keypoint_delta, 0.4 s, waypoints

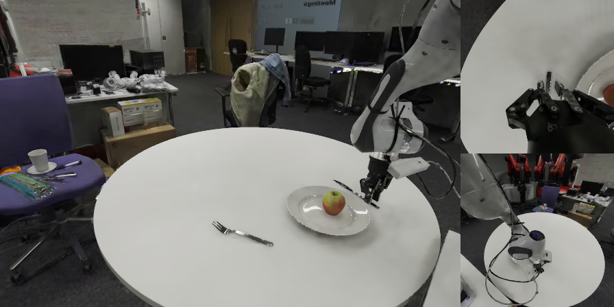R 482 546 774, 1 100 -1, -90 0 -43, 34. Camera 566, 0 43 90, 100 0 0

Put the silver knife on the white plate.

R500512501505499502497499498
